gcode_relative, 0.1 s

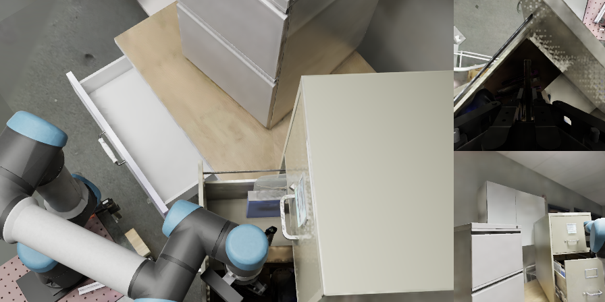R 345 -388 380, -4 0 -100, -20 98 1, 9. Camera 196 -540 1645, 22 30 -93, 80 -60 0

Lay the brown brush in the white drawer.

G91 G1 X0.0 Y0.0 Z0.0 A0.0 B0.0 C0.0 S0.3
